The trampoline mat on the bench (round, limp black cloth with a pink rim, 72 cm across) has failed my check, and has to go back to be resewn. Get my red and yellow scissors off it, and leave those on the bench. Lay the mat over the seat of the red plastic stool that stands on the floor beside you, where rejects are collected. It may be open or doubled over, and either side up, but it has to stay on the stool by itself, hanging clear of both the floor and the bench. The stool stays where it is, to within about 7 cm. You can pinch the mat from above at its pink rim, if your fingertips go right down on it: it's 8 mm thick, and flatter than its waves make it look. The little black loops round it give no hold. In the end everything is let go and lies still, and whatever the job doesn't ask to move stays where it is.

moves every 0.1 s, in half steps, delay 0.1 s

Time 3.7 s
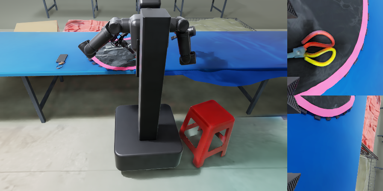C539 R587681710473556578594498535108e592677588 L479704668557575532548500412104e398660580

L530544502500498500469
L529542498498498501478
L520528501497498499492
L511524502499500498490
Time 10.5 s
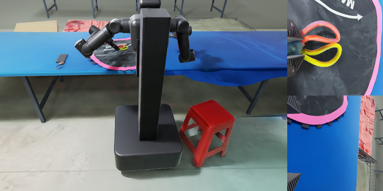C539 R570685723468555577594506534108e591676598 L440703684547575546570500429031e393655574

R432512536495500508500e496490542
R433514533494500507500e498488541
R434516529491500505500e498486546
R434516524491502503500e497484548
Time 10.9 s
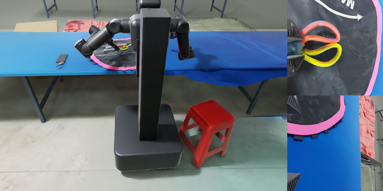C539 R557689730465556575593514533108e590674606 L440702684547575546570500429031e393655574

R437516519487502500500e497482548
R440518512485502499500e497480548
R450516508487504499500e498480546
R456518503486504497500e498480541
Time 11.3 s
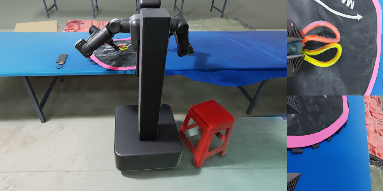C539 R544693733467563570594517529108e590671616 L440702684547575546570500429031e393655574

R463518497483504496500e497478544
R470516494483504494500e497476544
R480514492484504491500e498474541
R488514490483504489500e498474539
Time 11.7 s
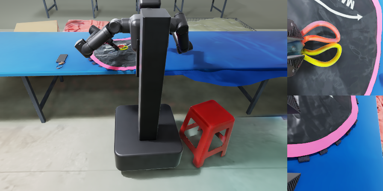C539 R537697731472573563596517523108e589667623 L440702684547575546570500429031e393655574

R495512487482504487500e499474537
R500510487484504487500e498474535
R506508487484504487500e498476530
R510506488485504488500e500478528
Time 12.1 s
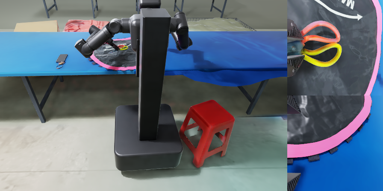C539 R537700728480581555598512518108e589662630 L440702684547575546570500429031e393655574

R515502488487504488500e500478523
R517502487489504487500e501480521
R515500490490502489500e500482517
R514498493492502490500e499486515
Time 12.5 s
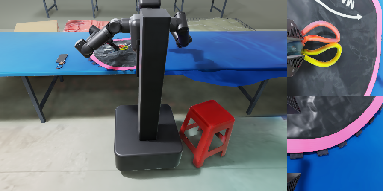C539 R539701725489588546599504514108e589658635 L440702684547575546570500429031e393655574

R513498495493502494500e500488511
R509500495496502495500e501492508
R508498499e502494506
Re500496504
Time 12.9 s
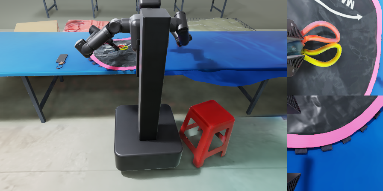C539 R542701724494590542599501513108e589656637 L440702684547575546570500429031e393655574

hold
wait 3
R500516500498500501490
R497532499498500501490
R499550498499500498470
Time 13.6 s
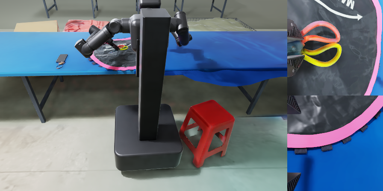C539 R542702724494591542599501513105e589656637 L440702684547575546570500429031e393655574

R498558494499500498474
R497554493497500499482e509506490
R498536494498500501493e509502495
R503528497499500498492
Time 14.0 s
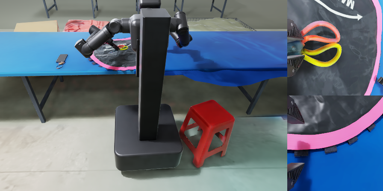C539 R541711724494591542599501513078e589657635 L440702684547575546570500429031e393655574

R499526498500500500493
R499528496500500500494
R500524496
R500520496
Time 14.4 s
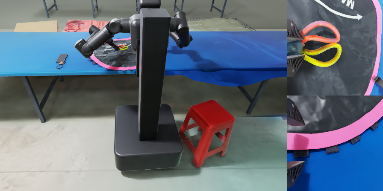C539 R541715724494590542599501512071e590658634 L440702684547575546570500429031e393655574

R500516496
R501516497
R501518497
R501518497
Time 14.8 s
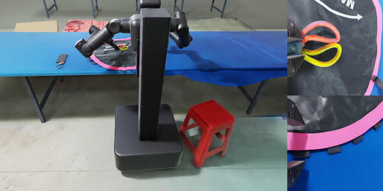C539 R541719724494590542599500512071e590659634 L440702684547575546570500429031e393655574

R501512497497500499460
R501506497499500498460
R497500499500498500460
R501504497500500500460
